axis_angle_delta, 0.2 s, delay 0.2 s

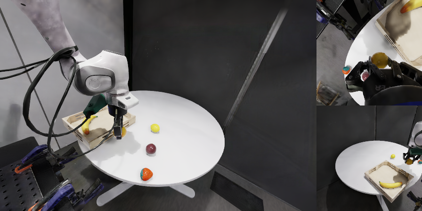R 439 -74 94, 0 0 -100, 67 74 0, 54. Camera 195 -426 476, 74 48 -47, 59 -80 11

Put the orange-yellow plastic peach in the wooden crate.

position: 0.9 4.4 1.7; rotation: -0.38 -0.90 -0.23 0.2; gripper: 1.4
